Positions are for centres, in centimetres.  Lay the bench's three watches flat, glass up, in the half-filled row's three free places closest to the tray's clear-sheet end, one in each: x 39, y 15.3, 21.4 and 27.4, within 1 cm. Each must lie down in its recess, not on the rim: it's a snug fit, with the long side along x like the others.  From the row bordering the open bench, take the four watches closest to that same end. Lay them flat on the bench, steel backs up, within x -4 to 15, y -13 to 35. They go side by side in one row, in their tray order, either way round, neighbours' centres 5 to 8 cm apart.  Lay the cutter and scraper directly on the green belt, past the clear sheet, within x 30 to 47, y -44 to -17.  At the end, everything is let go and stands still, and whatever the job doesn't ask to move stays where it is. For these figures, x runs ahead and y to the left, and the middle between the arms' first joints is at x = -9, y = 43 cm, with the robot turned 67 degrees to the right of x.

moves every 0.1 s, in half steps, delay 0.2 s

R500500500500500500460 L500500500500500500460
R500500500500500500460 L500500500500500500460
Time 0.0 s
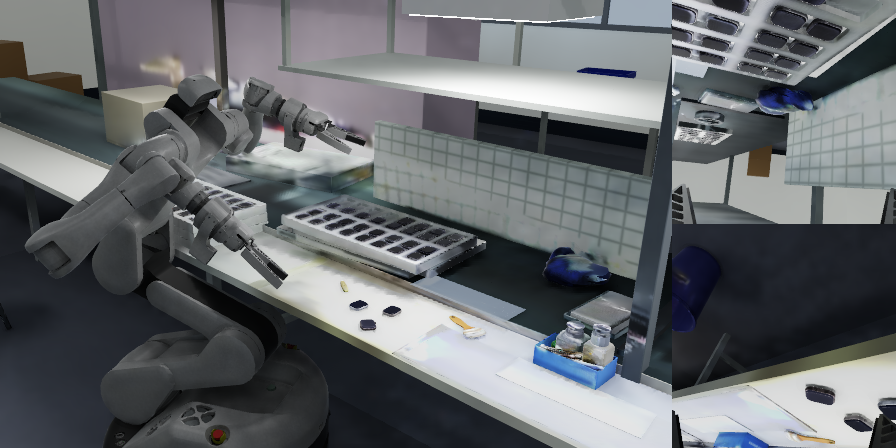C520 R469671618574565480501529596109e354653601 L513623741587536467534506594109e409630834

R500500500500500500460 L500500500500500500460
R500500500500500500476 L500500500500500500469
R500500500500500500486 L500500500500500500479
hold
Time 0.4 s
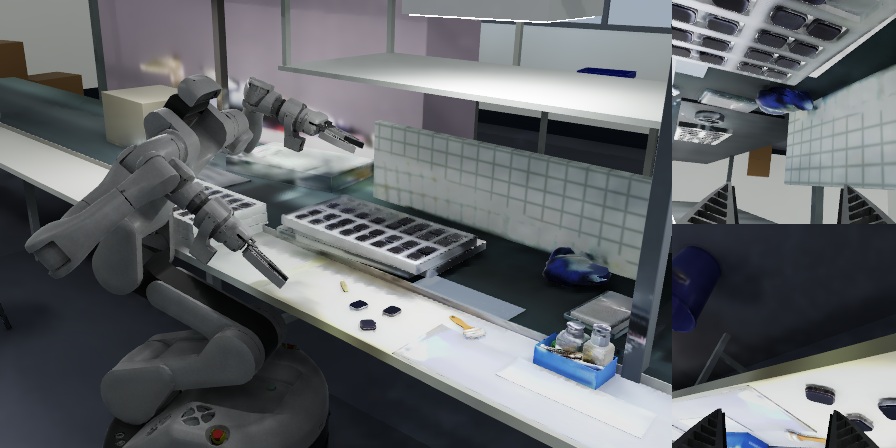C520 R469671618574565480501529596051e354653601 L513623741587536467534506594045e409630834

hold
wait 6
L509502513497496501500e494500499
L533512548491482505500e478502496
L557528599484464510500e457500493
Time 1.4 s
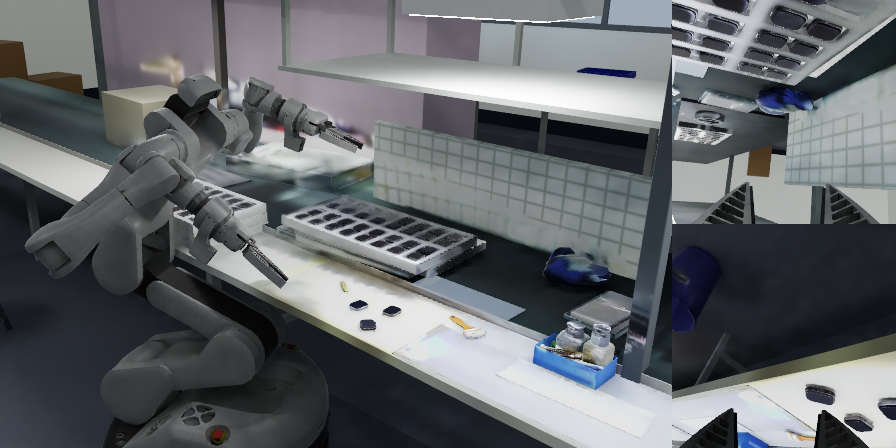C520 R469671618574565480501529596050e354653601 L514623742588536467533506594043e407630834

L568548648481448513500e437496488
L561570692480438515500e420492483
L538586718484434515500e409484478
L507590726491434514500e411476474
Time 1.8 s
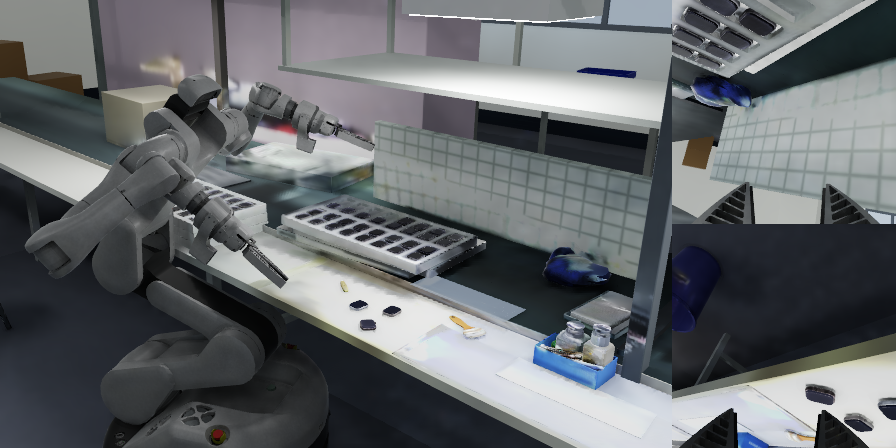C520 R469671618574565480501529596050e354653601 L527630770592539493499519598043e397629832

L482582705497442512500e421470475
L466564667500454509500e437472475
L471540606502470505500e459480483
L485518542501488503500e484490492
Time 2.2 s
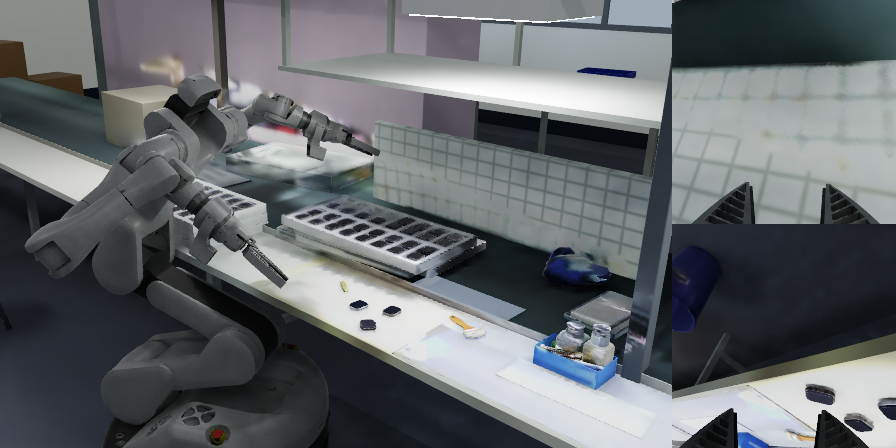C520 R469671618574565480501529596050e354653601 L526645811585545528459521589043e384625828

L495506511
L498502504
hold
hold
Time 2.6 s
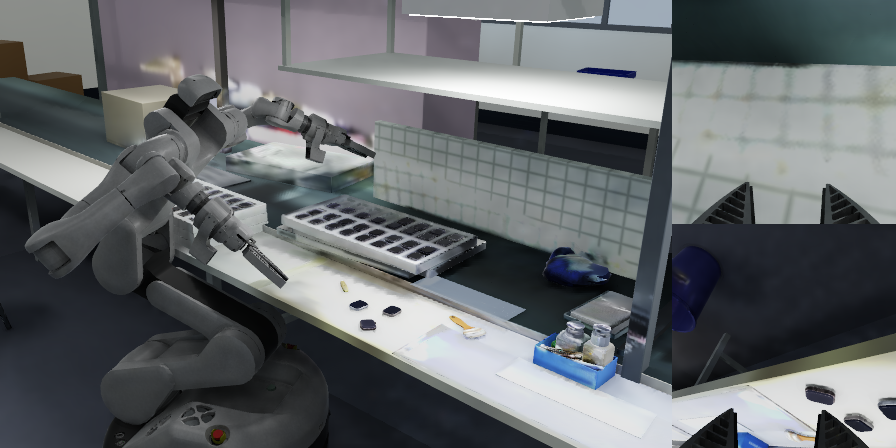C520 R469671618574565480501529596050e354653601 L525648816583546533454520587043e380623826

hold
R502500501e503502499
R509500509503498499500e507504499
R520500518505494498500e514508498
R531498523508492497500e524512496
R540496527511492496500e531514495
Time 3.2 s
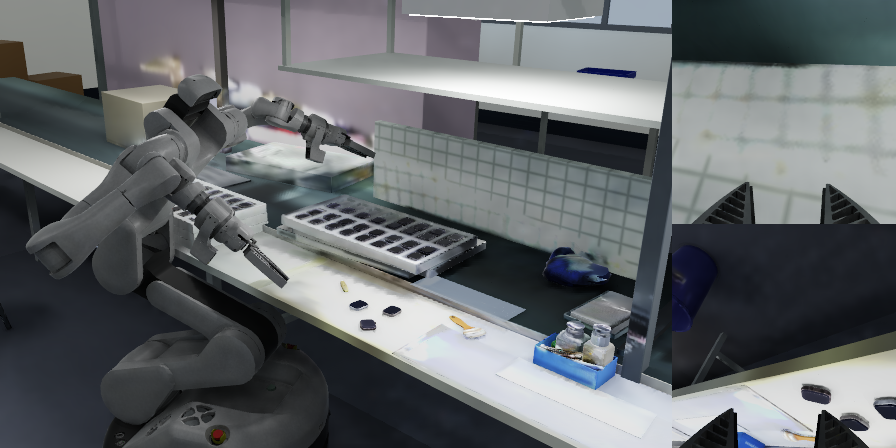C520 R471672621574565483499527596050e356654601 L525648816582546533454520587043e380623826

R548494533511490494500e536516493
R556492541512486492500e543518493
R560490547512484492500e550516492
R562490551511482494500e559512488
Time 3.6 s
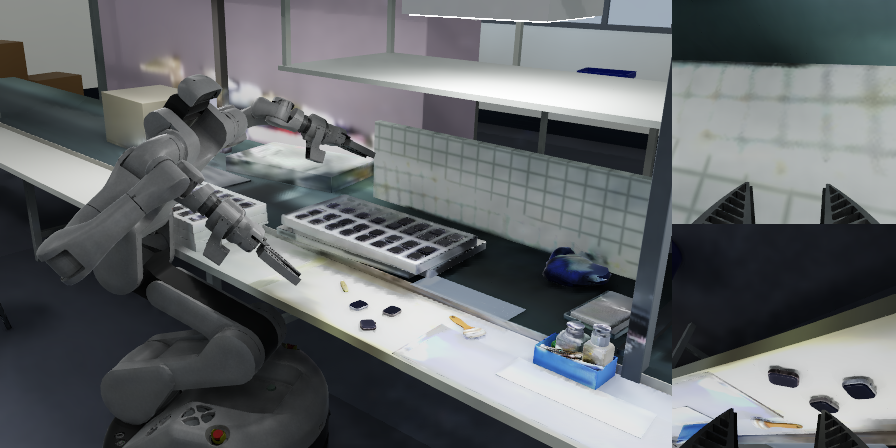C520 R479673629577564496491518598050e363657599 L525648816582546533454520587043e380623826

R565488554511482494500e564508486
R564486556511480496500e567504485
R563486558511478496500e569500484
R564486556508478497500e571496485
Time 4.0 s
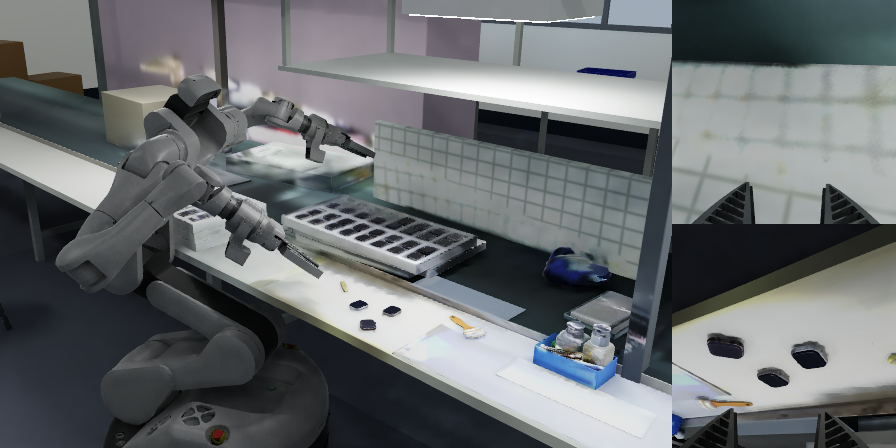C520 R491673643576563514476508597050e374659597 L525648816582546533454520587043e380623826

R557492557507478499500e572490483
R557492548504480500500e570484482
R551498546502480501500e570478482
R551498537499480502500e566472482
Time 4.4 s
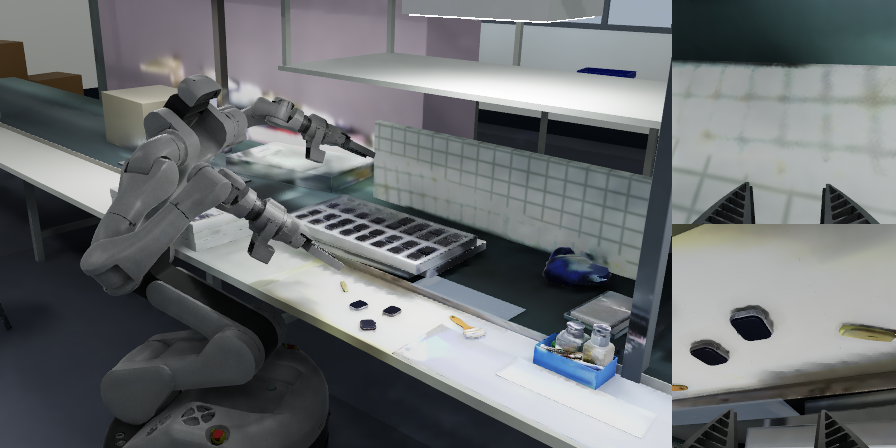C520 R501675657571563531460501592050e388658595 L525648816582546533454520587043e380623826

R546504530498480504500e564468481
R544504518496484505500e559464483
R537512511493486506500e554460483
R537510497491486505500e545458483
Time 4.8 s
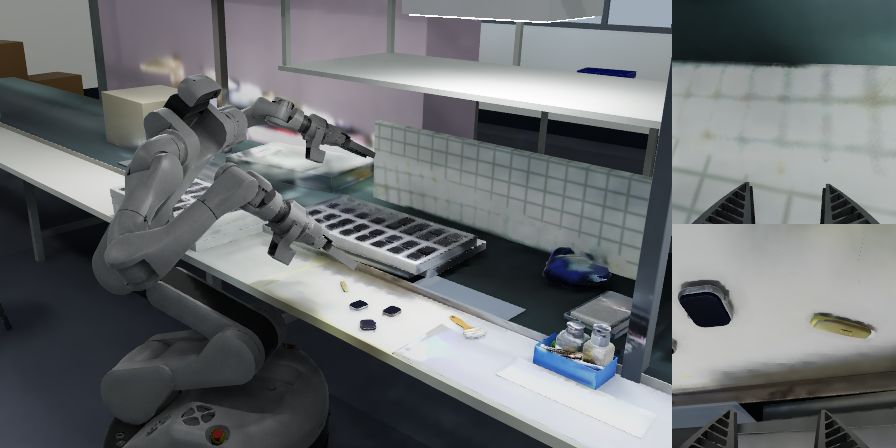C520 R508680666561568541445498584050e401652591 L525648817582546533454520587043e380623826

R532514488492488507500e541458484
R530516479490492507500e534456485
R525516470490494507500e527456484
R523512464490494507500e524458487
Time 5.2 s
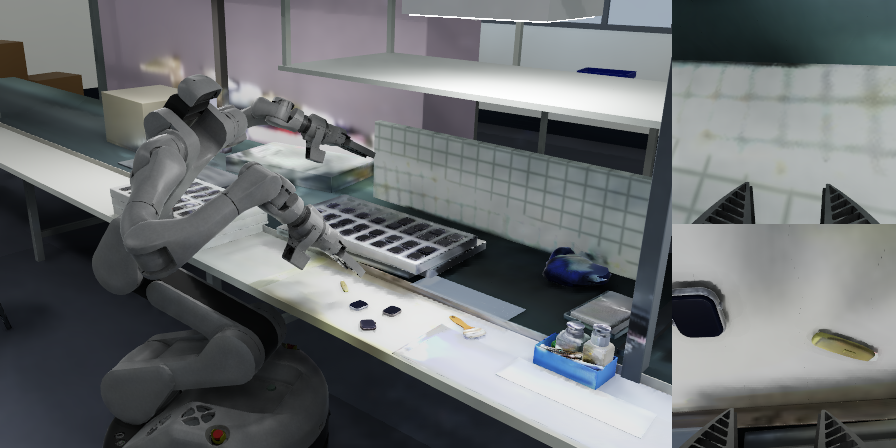C520 R511686666552574543438498579050e408646589 L525648817582546533454520587043e380623826

R521512459490496507500e521460488
R518512456490498507500e516462490
R515510454491498505500e511464490
R513506458492498503500e509468491
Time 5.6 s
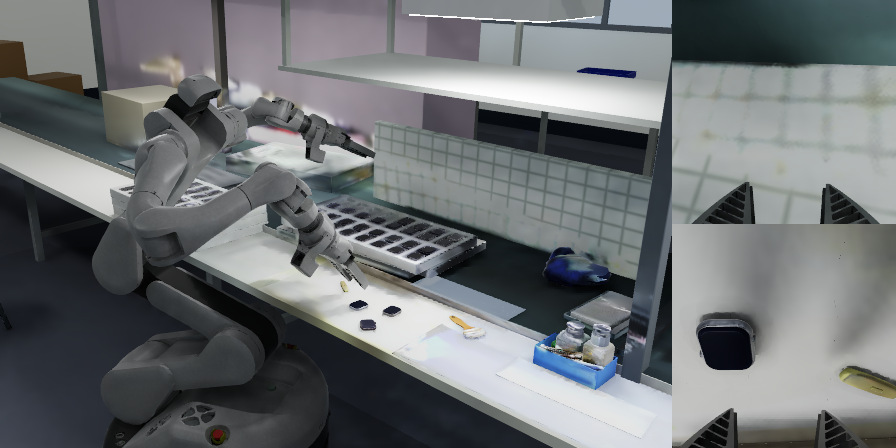C520 R513692659545580540435498576050e412639586 L525648817582546533454520587043e380623826

R511504463492500503500e508474493
R509500467494502504500e509478495
R508500473e504484495
R507500481e502490496
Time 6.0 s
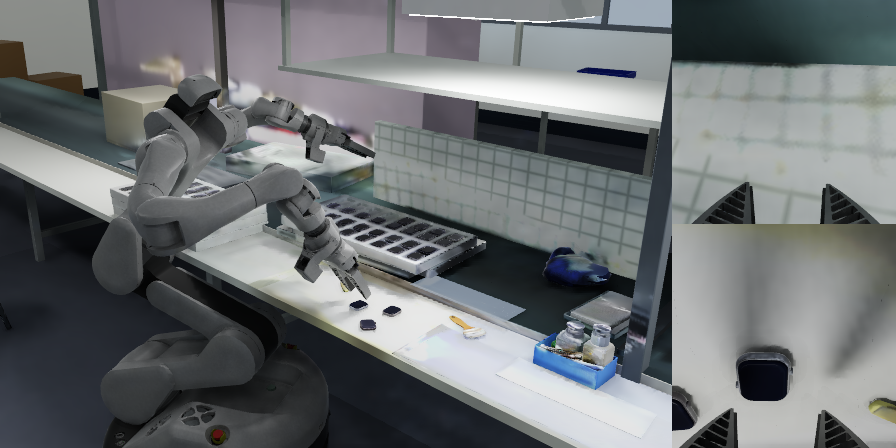C520 R514694653541583537434499575050e413634585 L525648817582546533454520587043e380623826

R504498491e503494499
R503498495
R503500497
hold
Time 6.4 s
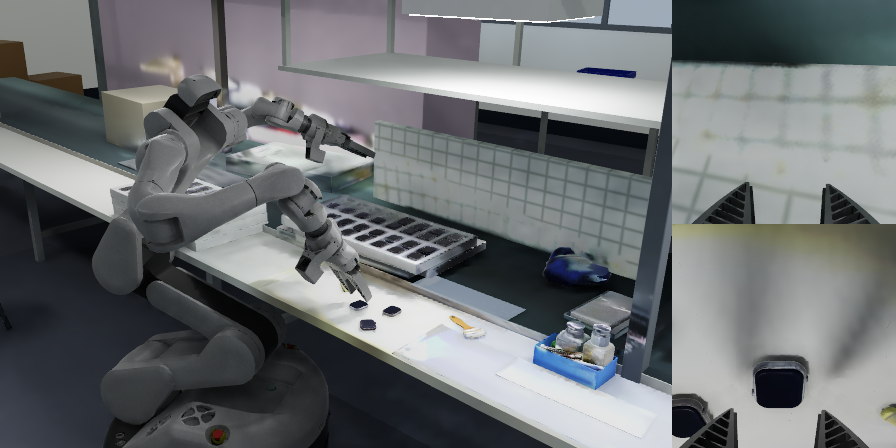C520 R514694650541584536435499576050e413633585 L525648817582546533454520587043e380623826

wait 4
R498512499497500501500
R496524500
R491530500500498500500
R490526502
R492518503
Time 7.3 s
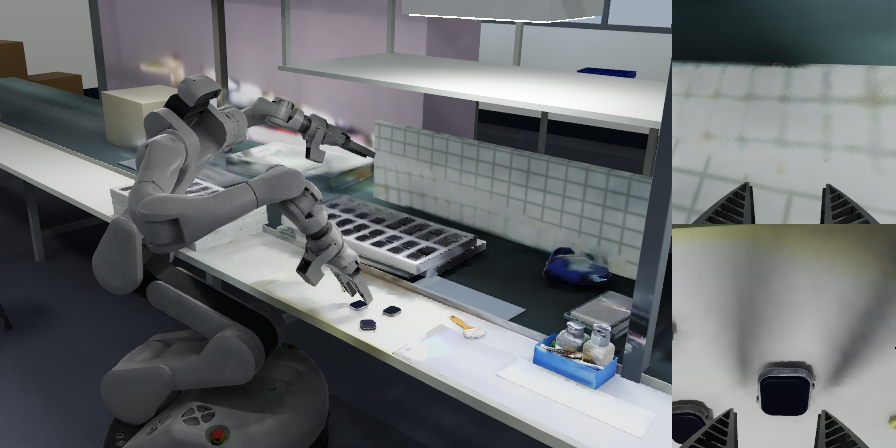C520 R515697650542584535435500576050e413633585 L525648817582546533454520587043e380623826

R495514502e497490497
R495510502499500502495e497488497
R503494497500500500495
R500500500500500500500
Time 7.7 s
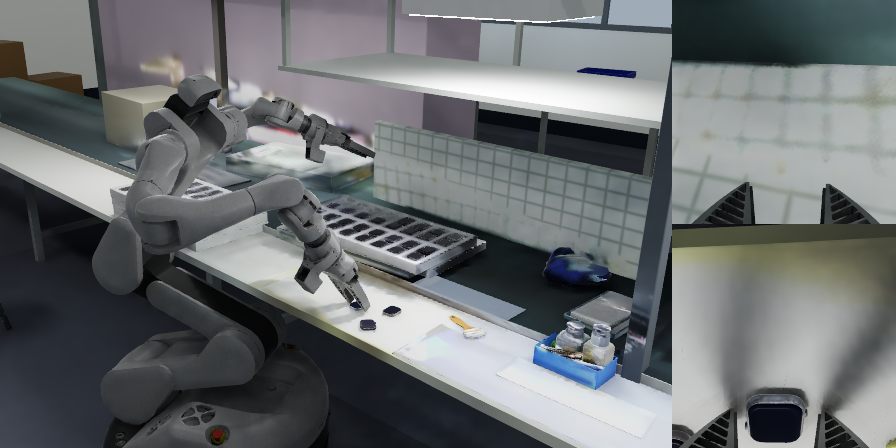C520 R514699650541584536434500575047e411633584 L525648817582546533454520587043e380623826

R500500500
hold
R497502503
R497502503502500501495
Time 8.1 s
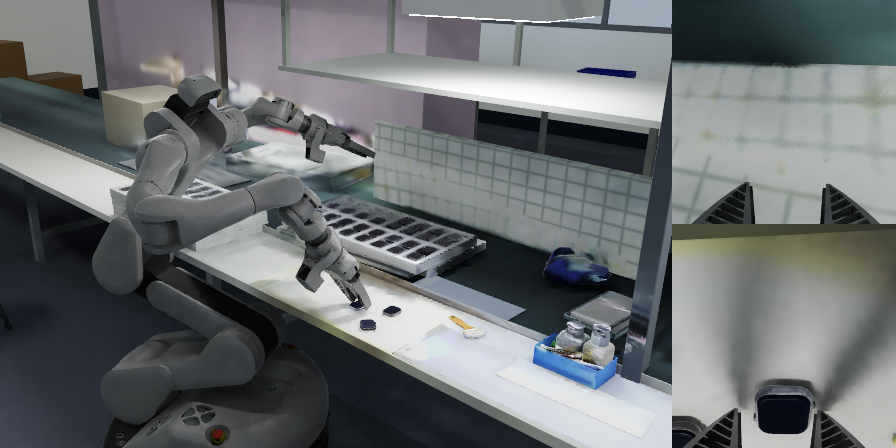C520 R514700650541584536434500575045e411634584 L525648817582546533454520587043e380623826

R497500503502500501495
R497500503499500502492
R497500503499500502492
R499500502500498500492
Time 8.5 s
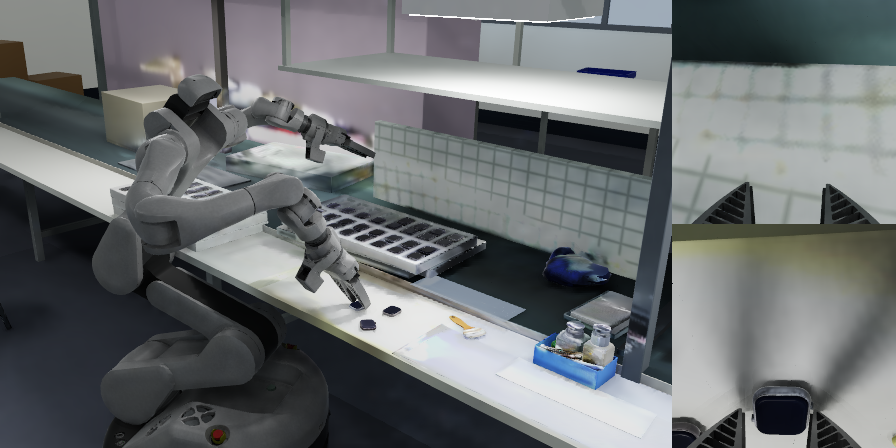C520 R514700650541584536434500576036e411634584 L525648817582546533454520587043e380623826

R500500500500500500492
R502500496500500500495
R500500500500500500495
R498454499500500500506
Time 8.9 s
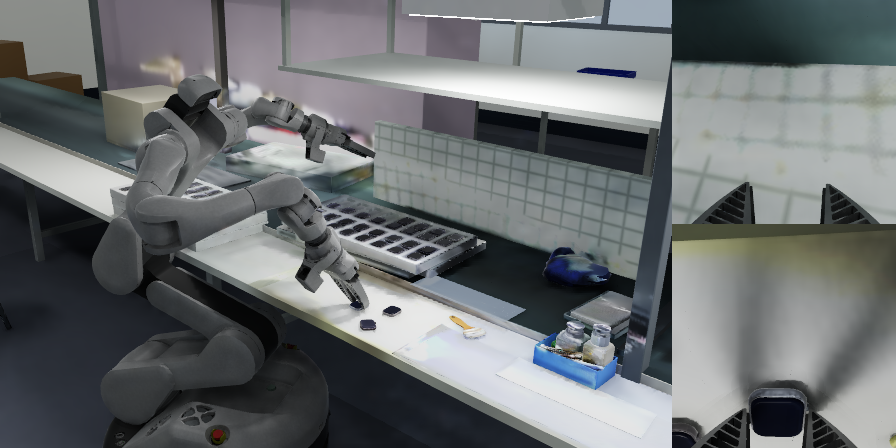C520 R513700651541584537434499575034e412633584 L525648817582546533454520587043e380623826

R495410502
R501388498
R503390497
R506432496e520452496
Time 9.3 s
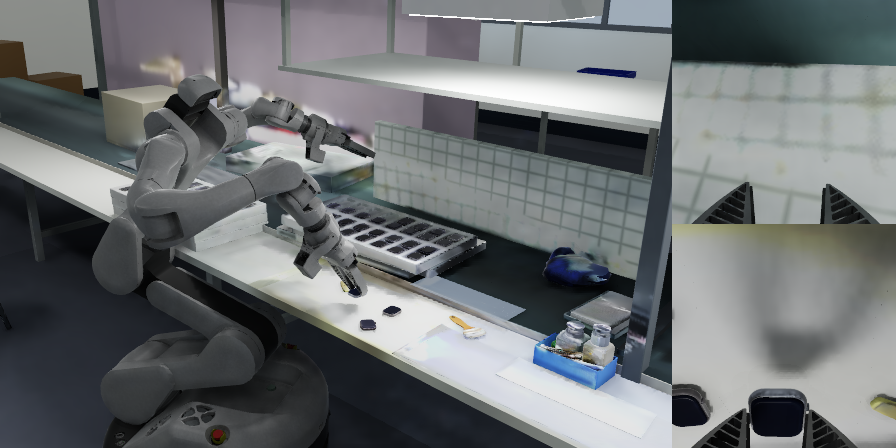C520 R512686651540584537434498575034e414628584 L525648817582546533454520587043e380623826

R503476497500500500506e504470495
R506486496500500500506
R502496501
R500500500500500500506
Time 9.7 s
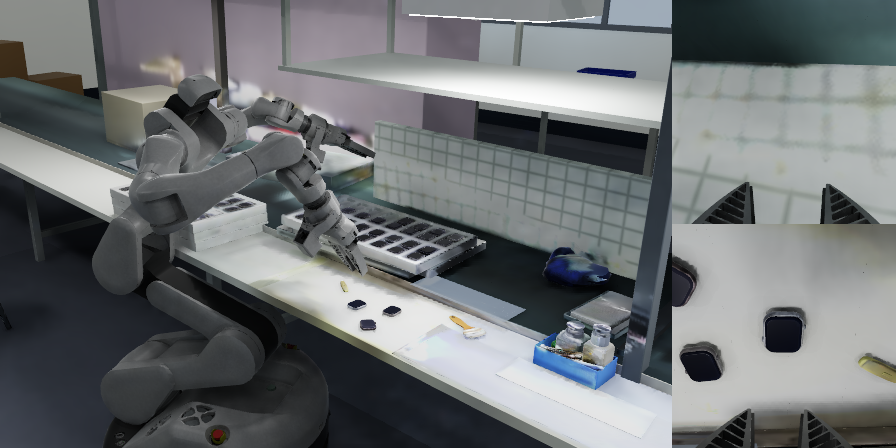C520 R513677651540584537434499575025e417622583 L525648817582546533454520587043e380623826

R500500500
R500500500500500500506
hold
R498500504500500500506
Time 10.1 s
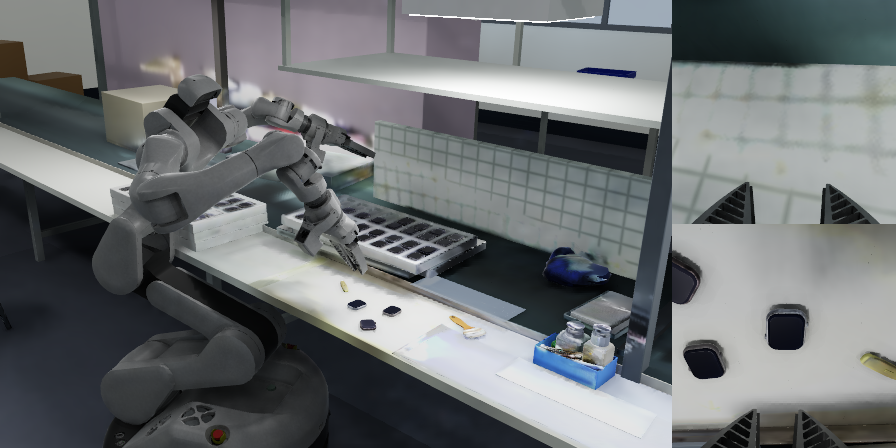C520 R513677650540584536434499575020e417622583 L525648817582546533454520587043e380623826

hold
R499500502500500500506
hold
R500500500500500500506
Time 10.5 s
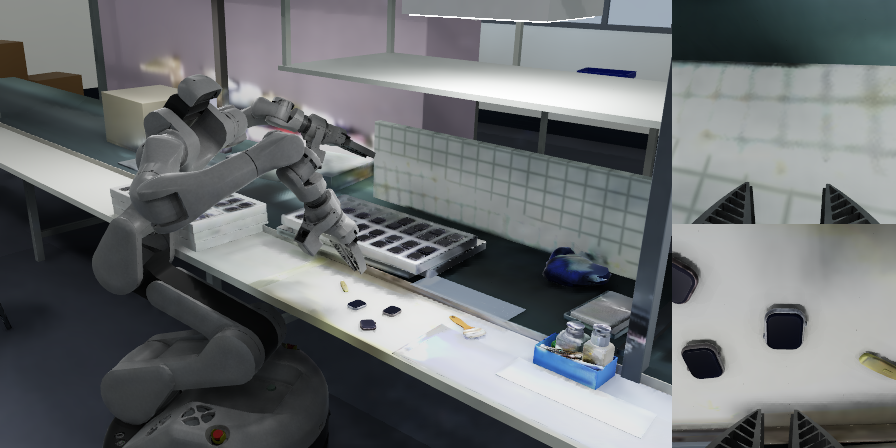C520 R513677650540584536434499575014e417622583 L525648817582546533454520587043e380623826

hold
R500500500500500500506
hold
R500500500500500500506
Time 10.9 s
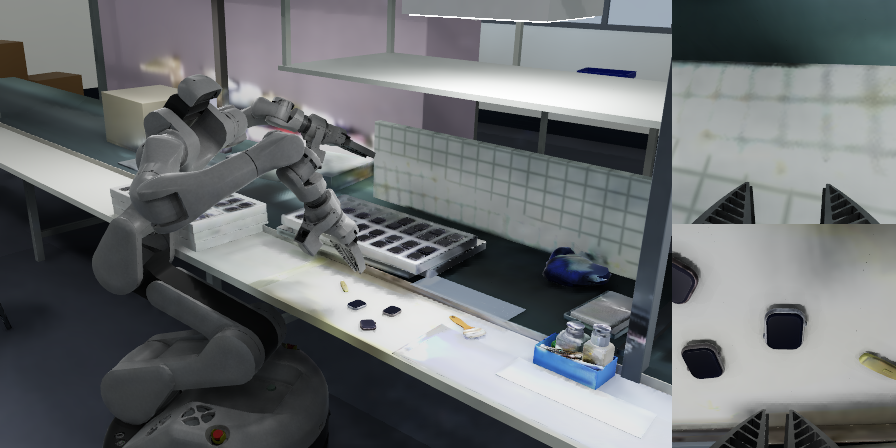C520 R513677650540584536434499575008e417622583 L525648817582546533454520587043e380623826

hold
R500500500500500500506
hold
R500500500500500500506
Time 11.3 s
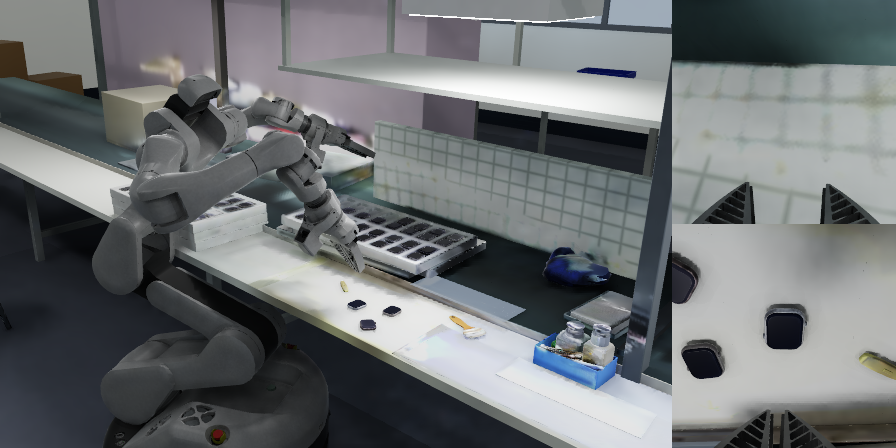C520 R513677650540584536434499575003e417622583 L525648817582546533454520587043e380623826

hold
R500500500500500500506
hold
hold
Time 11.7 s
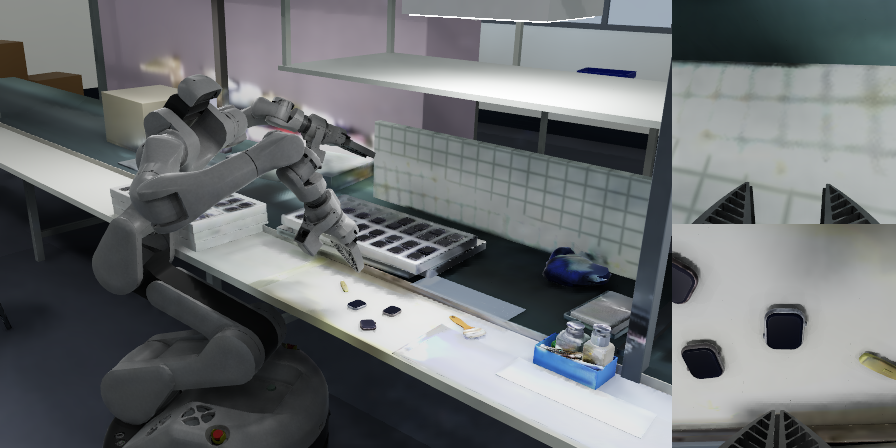C520 R513677651540584536434499575000e417622583 L525648817582546533454520587043e380623826

hold
R499512502500500500540
R499524502500500500540
R500530500500500500534
R499530497500500500515e483494494
R498528499500500500507e483490494
R511506494
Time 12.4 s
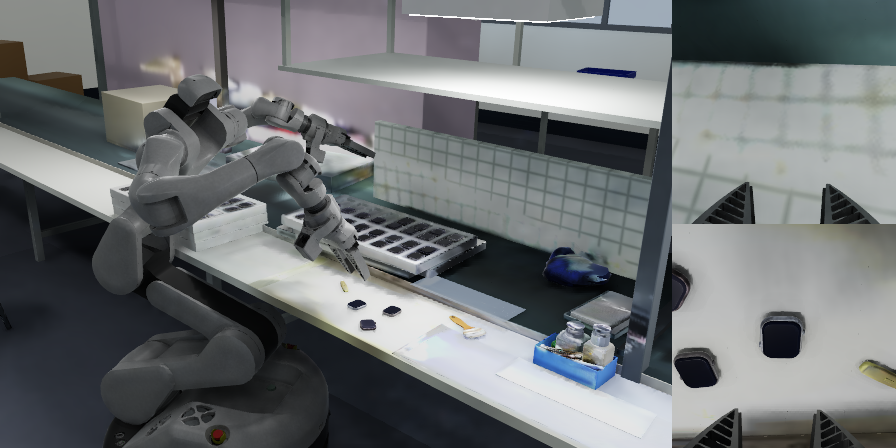C520 R511684652538585537434497575049e416623583 L525648817582546533454520587043e380623826

R509510495
R503514497
R501518498
R502518496
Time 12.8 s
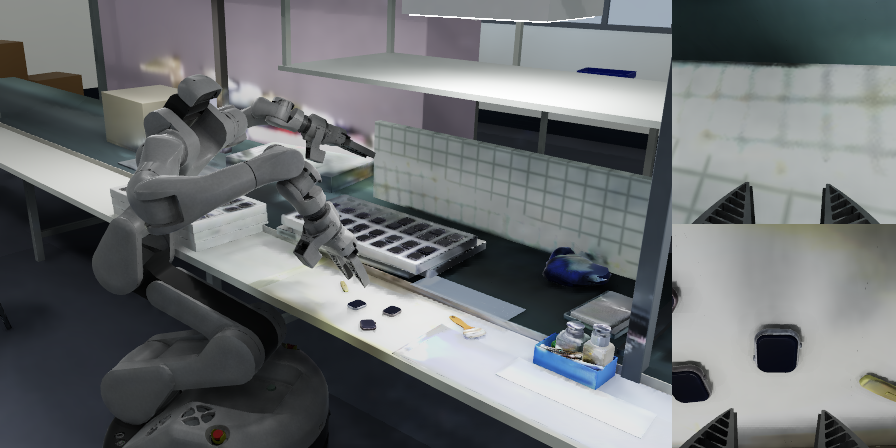C520 R512686652540584537434498575050e414623583 L525648817582546533454520587043e380623826

R502516496e491492496
R502514496e491490496
R511498494
R506504496
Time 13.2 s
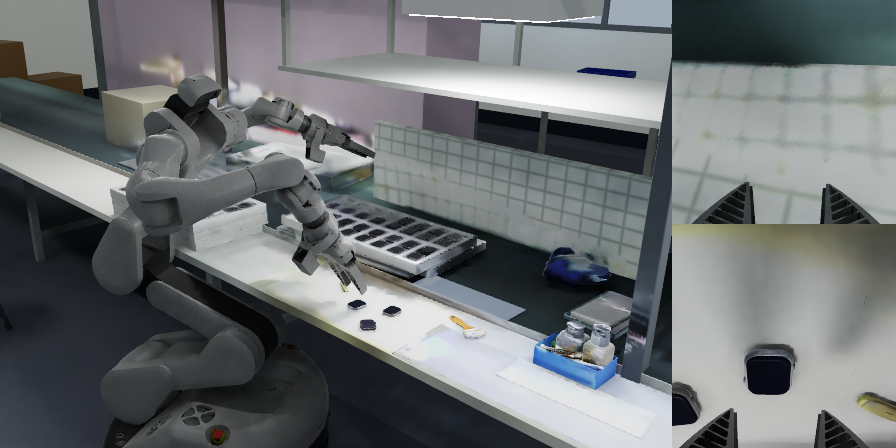C520 R511690652539584537434498575050e413623582 L525648817582546533454520587043e380623826

R504508495
R503510495
R502510496
R501508498
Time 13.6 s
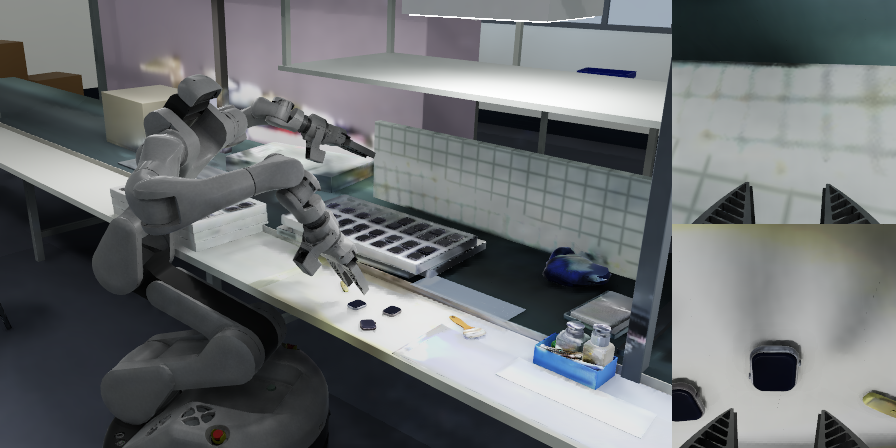C520 R512690652540584537434498575050e413623582 L525648817582546533454520587043e380623826

R501508498
R502508496
R503508495e495490497
R503508497e495490497
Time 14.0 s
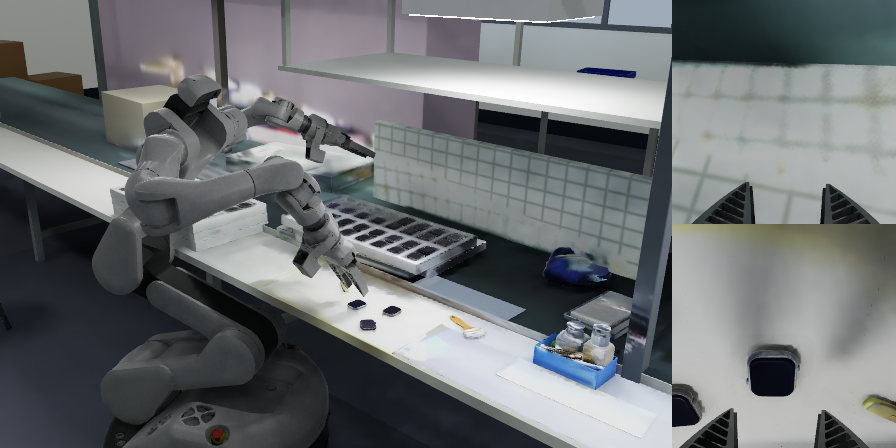C520 R511693652539584537434498575050e412623582 L525648817582546533454520587043e380623826

R513492495
R506498496
R503502497
R503504497
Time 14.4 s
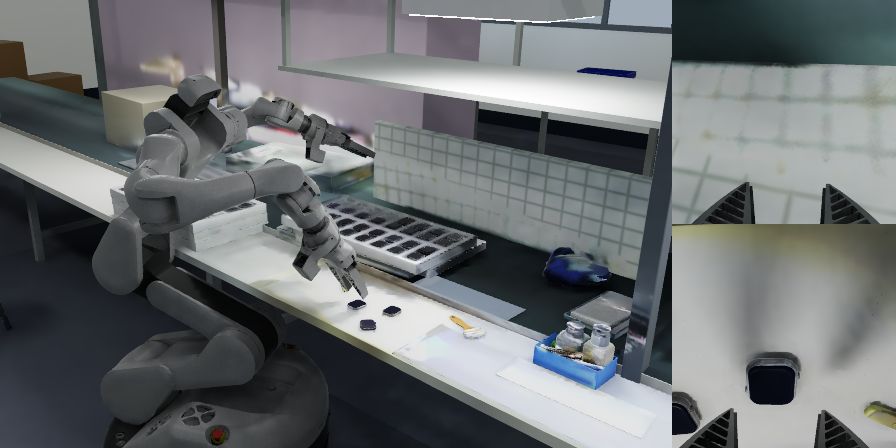C520 R512693652539584537434498575050e412623582 L525648817582546533454520587043e380623826

R504506495
R503506495
R502506496
R501506498
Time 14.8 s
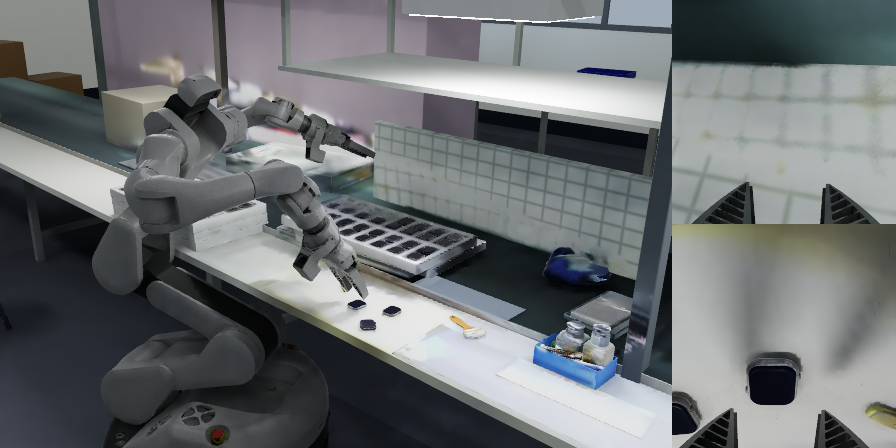C520 R512694652540584537434498575050e412623582 L525648817582546533454520587043e380623826

R501504498
R502502496
R504502495
R504502495
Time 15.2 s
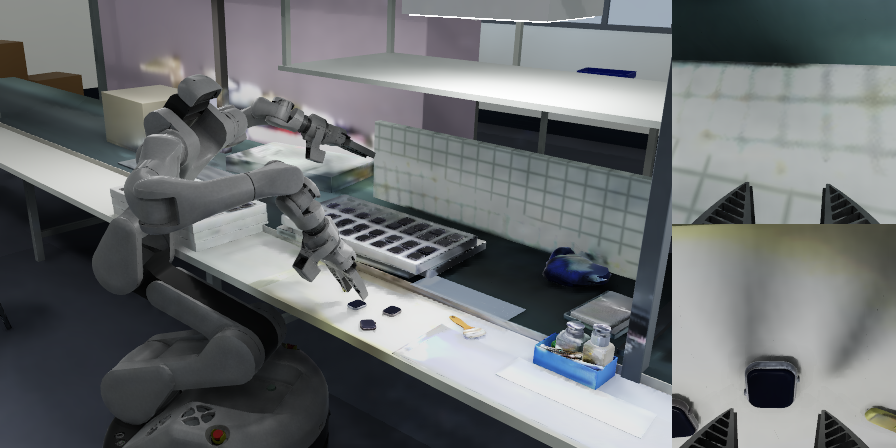C520 R512694652540584537434498575050e411623582 L525648817582546533454520587043e380623826

hold
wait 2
R501502498
R500504500
R500506500
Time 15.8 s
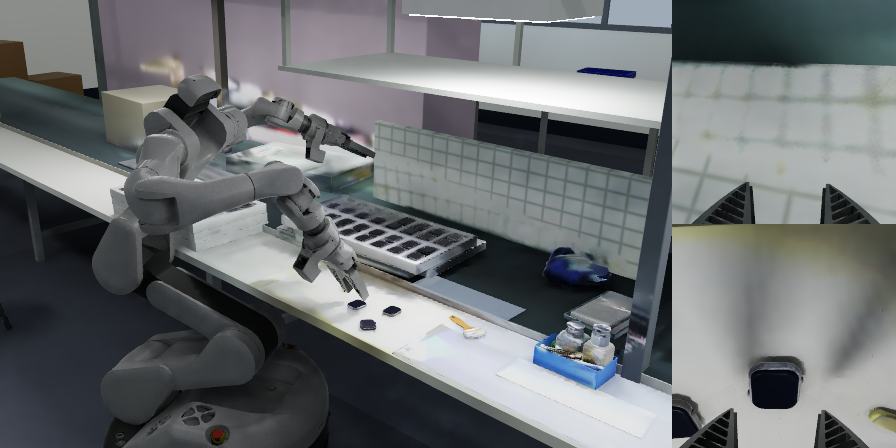C520 R512694652540584537434499575050e411623582 L525648817582546533454520587043e380623826

R501506498
R498504499
R498504499
R500506500
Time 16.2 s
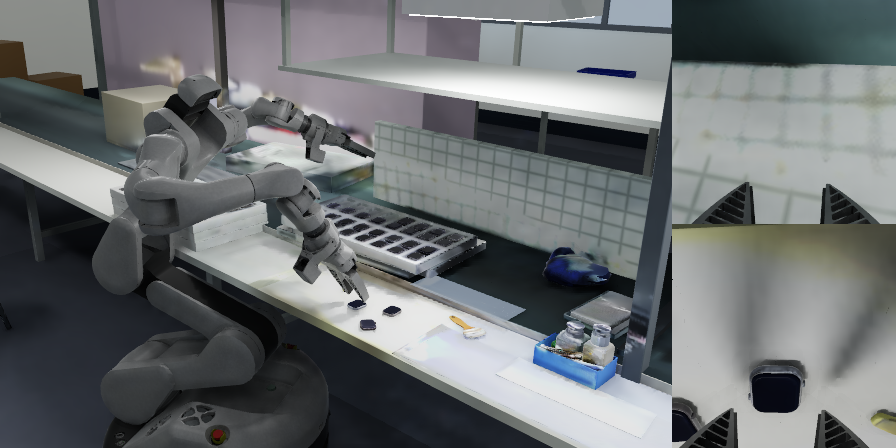C520 R512695652540584537434499575050e411623582 L525648817582546533454520587043e380623826

R500506500
R500506500
R500506500
R500506500
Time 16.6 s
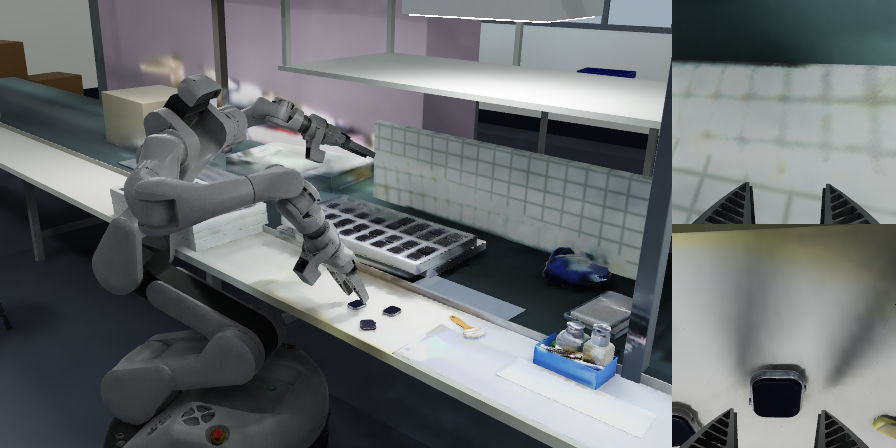C520 R512696651540584537434499575050e411624582 L525648817582546533454520587043e380623826

R500506500
R500504500
R500504500
R500506500
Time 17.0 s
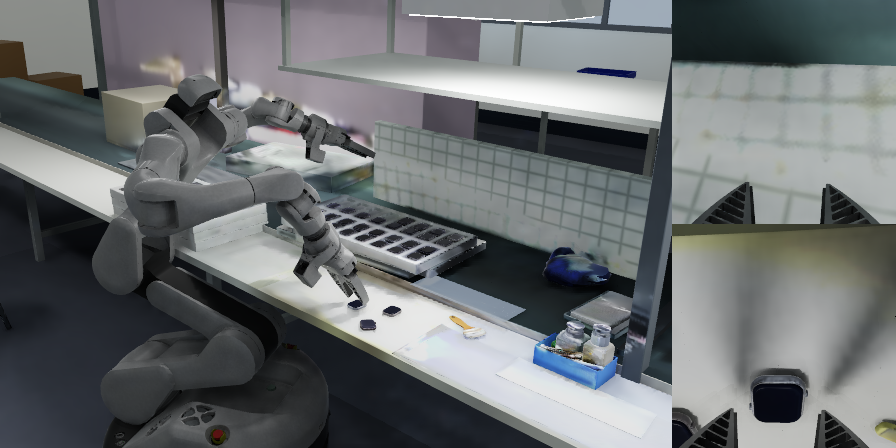C520 R512697651540584537434499575050e411624582 L525648817582546533454520587043e380623826

R498506499
R498506499
R500506500
R500504500
